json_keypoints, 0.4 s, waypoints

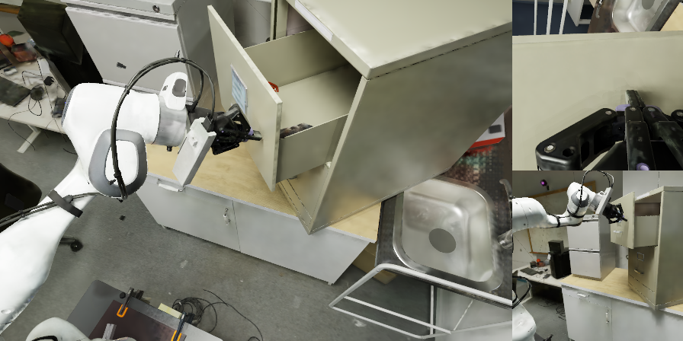R 552 -281 608, 55 -67 -50, -31 39 -87, 0. Camera 168 -448 1099, 51 22 -83, 39 -92 -1
{"arm": {"points": [485.8, -200.7, 668.4, 555.1, -284.6, 616.9, 548.8, -276.8, 599.6]}}

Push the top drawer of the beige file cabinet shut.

{"arm": {"points": [539.0, -250.7, 668.3, 610.1, -333.8, 617.9, 603.7, -326.3, 600.5]}}
